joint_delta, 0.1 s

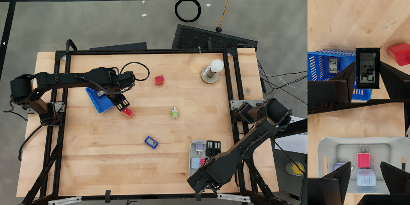R joints 44 104 81 -76 -12 -131, -222 -268 125, -1 -26 -97, -99 11 -2, 44. L joints 17 102 73 -59 -3 -21, 90 152 95, 5 -1 -100, -80 -60 -4, 34. Camera -185 -17 996, 26 -1 -97, -2 -100 1

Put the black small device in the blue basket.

L537408398491523583467
